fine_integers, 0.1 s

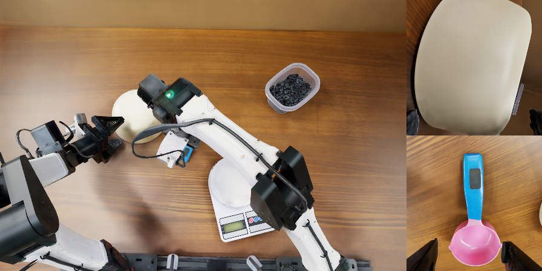R 331 78 105, 11 -7 -99, 43 90 -1, 47. L 358 282 57, 65 -60 -46, 39 -27 88, 88. Camera 71 33 827, 34 1 -94, 2 -100 0
33139,7755,10519,6654,29398,-624,4709,35790,28183,5691,18833,8974,4612,8816

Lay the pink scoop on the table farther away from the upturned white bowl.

33146,7758,10303,6667,29433,-702,4758,34355,29470,8013,19542,8898,4676,8839
